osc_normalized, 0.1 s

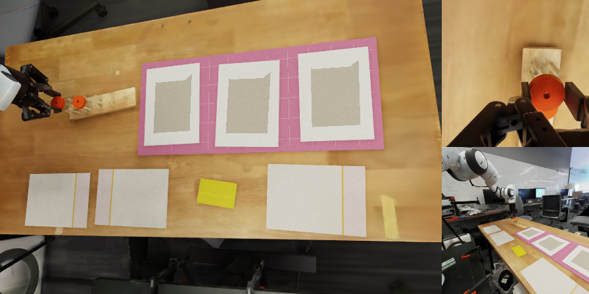R 645 424 96, 0 2 -100, 98 18 1, 37. Camera 425 -196 706, 15 26 -95, 2 -96 -26

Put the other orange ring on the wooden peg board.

[0.000, -0.001, -0.020, 0.000, 0.000, 0.000, 0.99]
